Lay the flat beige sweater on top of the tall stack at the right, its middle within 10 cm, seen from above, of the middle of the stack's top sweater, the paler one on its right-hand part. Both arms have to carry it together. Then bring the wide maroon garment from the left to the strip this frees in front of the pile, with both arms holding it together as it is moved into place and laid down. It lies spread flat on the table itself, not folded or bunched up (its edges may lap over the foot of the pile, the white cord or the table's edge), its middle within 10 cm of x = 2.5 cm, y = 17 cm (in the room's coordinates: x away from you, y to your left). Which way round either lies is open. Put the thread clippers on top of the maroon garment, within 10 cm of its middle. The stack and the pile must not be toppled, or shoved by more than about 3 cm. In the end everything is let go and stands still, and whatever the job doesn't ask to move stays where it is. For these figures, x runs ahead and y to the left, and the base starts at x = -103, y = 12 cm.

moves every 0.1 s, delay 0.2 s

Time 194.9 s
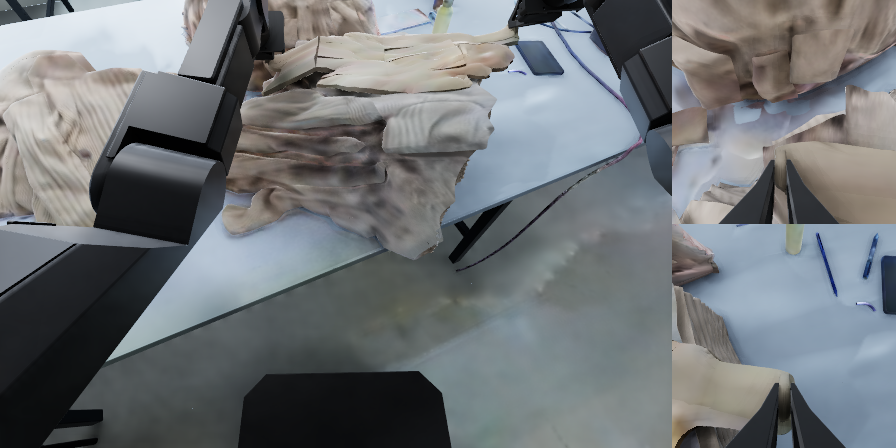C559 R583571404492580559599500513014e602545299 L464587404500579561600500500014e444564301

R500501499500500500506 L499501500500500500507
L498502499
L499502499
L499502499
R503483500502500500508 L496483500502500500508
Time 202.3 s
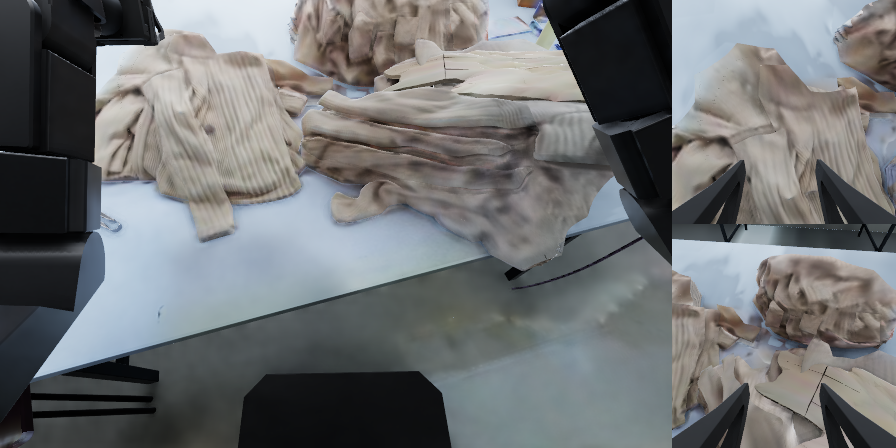C559 R541543378470554579593499536054e602557293 L421565381498566575600500503055e410573278

B499522510
B500521510
B500521511
B500521511
B500521511
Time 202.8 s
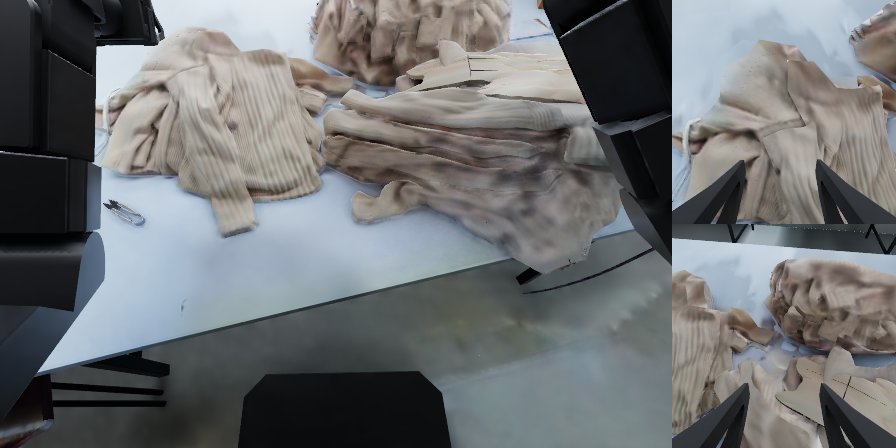C559 R541543378470554579593499536054e602557293 L421565381498566575600500503055e410573278

B499521511
B499521511
B499521511
B500521511
B500522511
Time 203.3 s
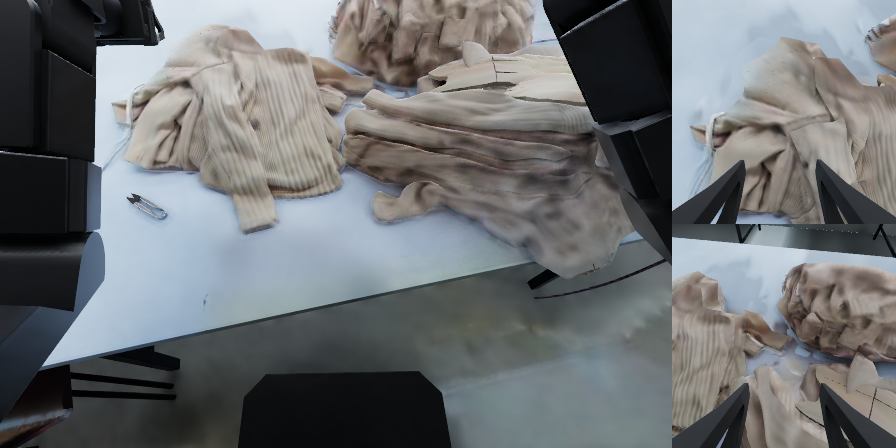C559 R541543378470554579593499536054e602557293 L421565381498566575600500503055e410573278

B500522511
B500522511
B500521511
B500521511
B500521511
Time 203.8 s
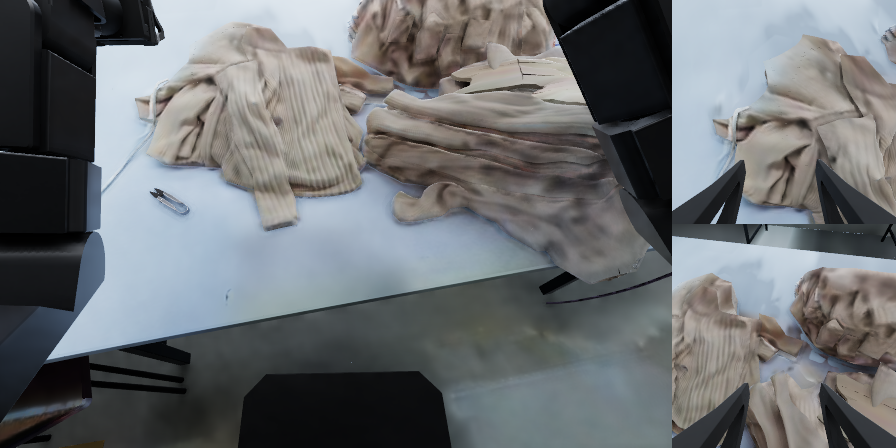C559 R541543378470554579593499536054e602557293 L421565381498566575600500503055e410573278

B499521511
B499521510
B499521510
B500521510
B500521511
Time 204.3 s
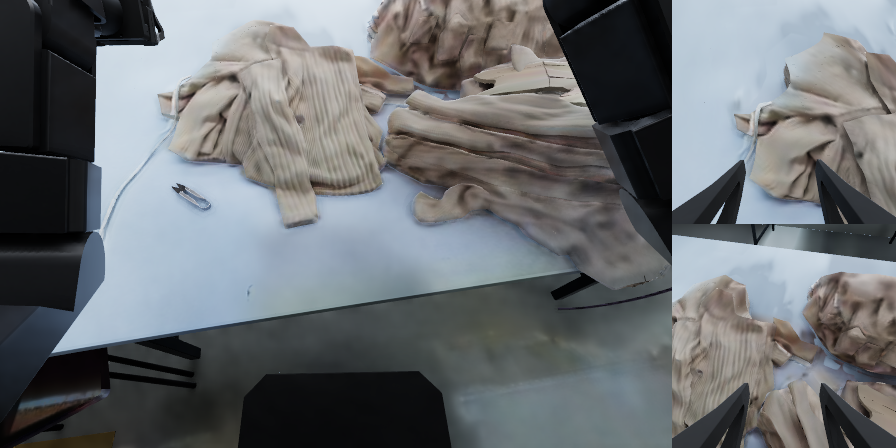C559 R541543378470554579593499536054e602557293 L421565381498566575600500503055e410573278

B500521511
B500522511
B500522511
B500522511
B500521511
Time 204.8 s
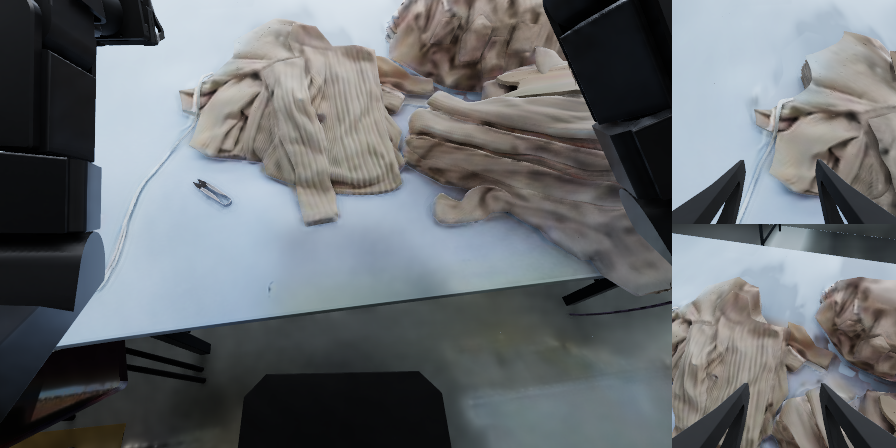C559 R541543378470554579593499536054e602557293 L421565381498566575600500503055e410573278

B500521511
B500521511
B500521511
B500521511
B500521511
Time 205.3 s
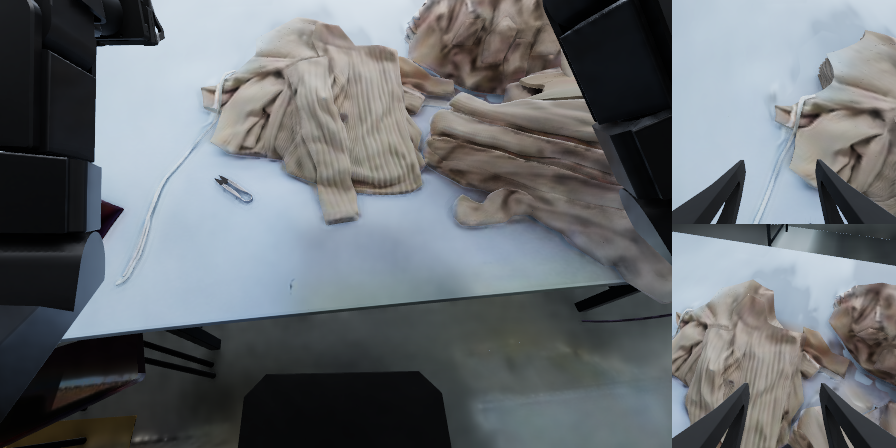C559 R541543378470554579593499536054e602557293 L421565381498566575600500503055e410573278

B500521511
B500521511
B499521511
B499521511
B500521511
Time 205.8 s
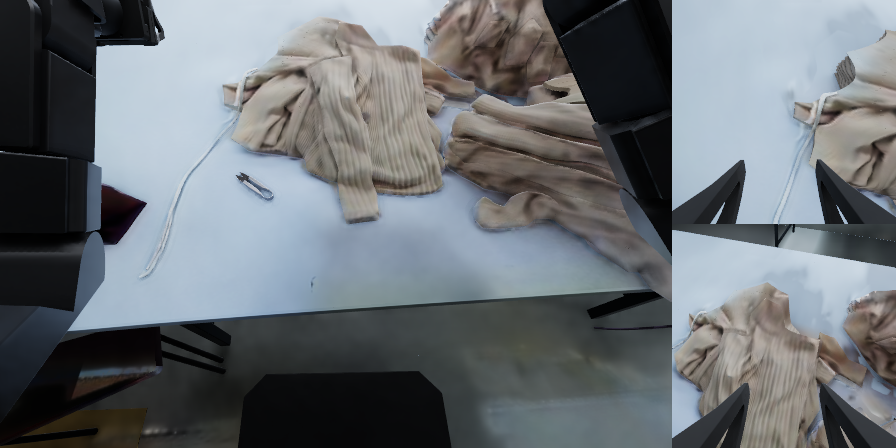C559 R541543378470554579593499536054e602557293 L421565381498566575600500503055e410573278

B500521511
B500521511
B500521511
B500521510
B500522510
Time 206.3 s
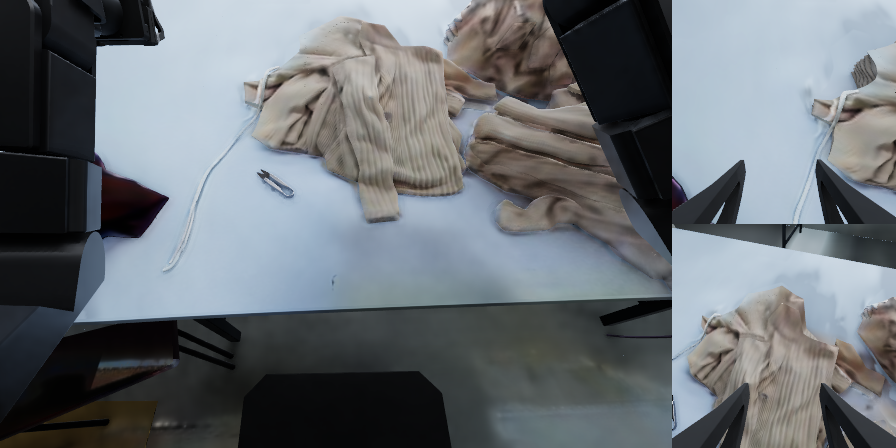C559 R541543378470554579593499536054e602557293 L421565381498566575600500503055e410573278

B500522511
B500522511
B500521511
B500521511
B500521511
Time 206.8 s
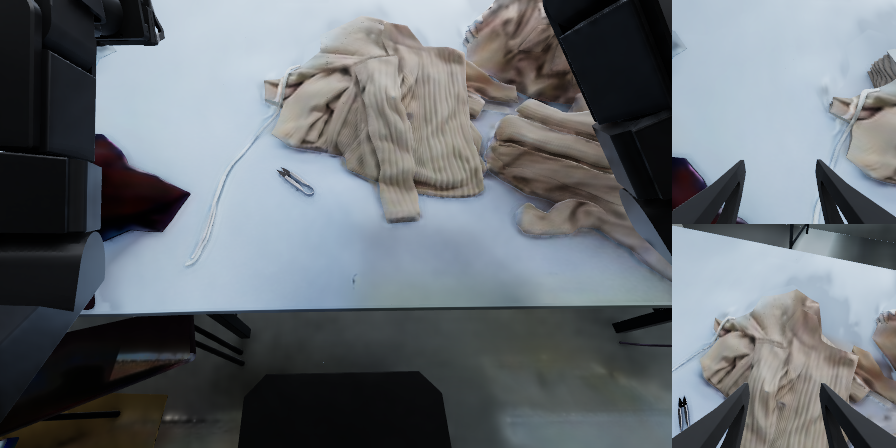C559 R541543378470554579593499536054e602557293 L421565381498566575600500503055e410573278

B500521511
B499521511
B499521511
B499521511
B499521511
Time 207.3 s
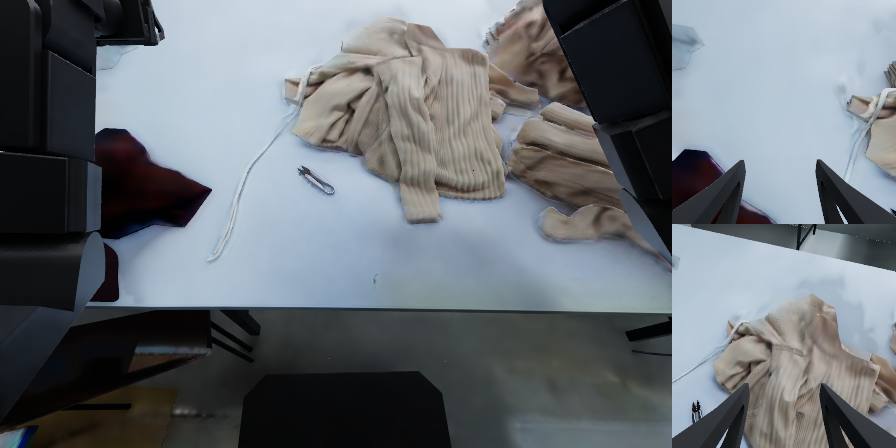C559 R541543378470554579593499536054e602557293 L421565381498566575600500503055e410573278

B499521511
B499521511
B498521511
B498521511
B498521511
